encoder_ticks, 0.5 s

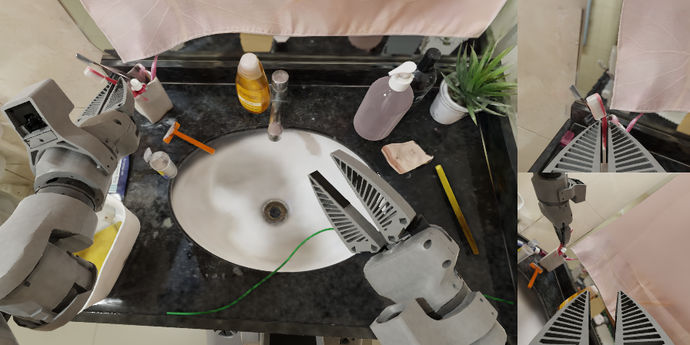R joints -117 -7 2 -116 -44 35 15, 461 -24 190, 78 62 5, 33 -49 81, 36. L joints 94 21 0 -125 -51 38 41, 620 308 131, 88 16 -44, 27 -94 20, 6. Camera 332 44 550, 33 5 -94, 5 -100 -4
715,1971,2068,728,1550,2448,2223,36,3122,2290,2044,624,1465,2484,2510,6

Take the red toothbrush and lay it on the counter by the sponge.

715,1971,2068,728,1550,2448,2223,36,3090,2280,1869,451,1216,2713,2667,0
